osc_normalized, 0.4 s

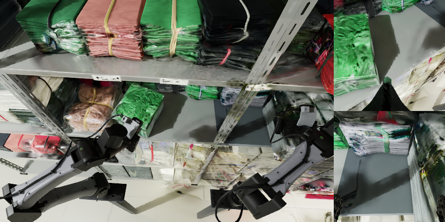R 265 -477 307, 83 -1 -56, -2 -100 -1, 94. L 202 139 267, 72 -41 -55, -54 -84 -7, 2. Camera -147 1 954, 55 3 -83, 6 -100 1

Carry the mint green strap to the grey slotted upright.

[0.000, 0.000, 0.000, 0.000, 0.000, 0.000, -1.00, -0.008, -0.043, 0.011, 0.004, -0.013, -0.014, 1.00]
